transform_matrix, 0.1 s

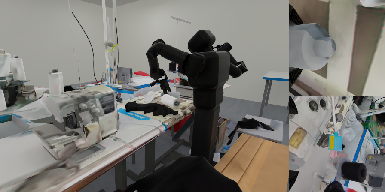R 268 -533 307, 68 42 -60, 53 -85 0, 94. L 345 -87 22, -31 -32 -89, 28 -93 24, 66. Camera -402 1165 421, 62 -74 -26, -76 -64 0
right matrix: 0.508 0.531 0.678 0.268 0.322 -0.847 0.422 -0.533 0.799 0.004 -0.601 0.307; gripper: 0.094
left matrix: 0.908 0.279 -0.312 0.345 0.176 -0.931 -0.321 -0.087 -0.380 0.236 -0.894 0.022; gripper: 0.066

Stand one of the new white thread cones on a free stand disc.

left matrix: 0.911 0.277 -0.305 0.346 0.175 -0.930 -0.324 -0.088 -0.374 0.242 -0.895 0.023; gripper: 0.026
